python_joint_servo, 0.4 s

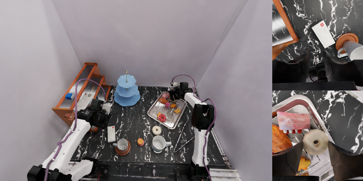R joints -1 137 110 -21 -12 -25, 598 -300 43, 66 19 -73, 42 -89 15, 60. L joints -8 67 60 -59 3 8, 233 264 154, 39 -12 -91, -30 -95 0, 33. Camera -77 50 847, 68 1 -74, 4 -100 2
right.servo_j([-0.021, 2.389, 1.917, -0.367, -0.208, -0.441])
right.gripper.move(0.060)
left.servo_j([-0.146, 1.173, 1.045, -1.023, 0.061, 0.147])
left.gripper.move(0.033)

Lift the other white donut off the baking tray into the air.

right.servo_j([-0.020, 2.433, 2.028, -0.492, -0.205, -0.442])
right.gripper.move(0.019)
left.gripper.move(0.034)
